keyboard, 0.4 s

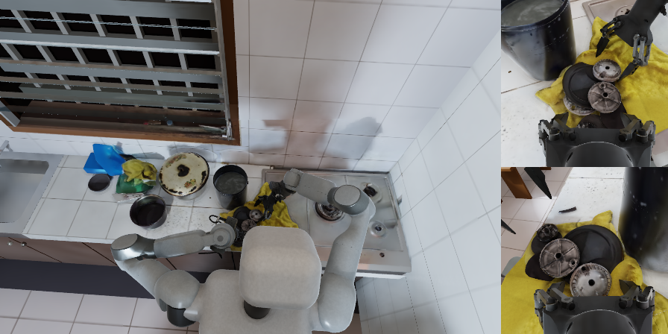R 27 1327 590, -56 80 -22, -21 11 97, 89. L -55 1257 482, 18 87 46, 93 0 -37, 89. Camera 1351, 0 83 55, 100 0 0

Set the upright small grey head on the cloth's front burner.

R> a1 r1 x59
